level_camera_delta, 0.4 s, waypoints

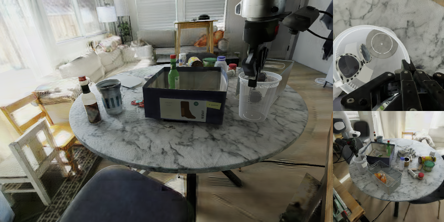R 236 184 470, 8 99 6, -67 10 -74, 3. Camera 339, -3 49 87, 100 6 0

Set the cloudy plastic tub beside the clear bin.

R504517504503500500497
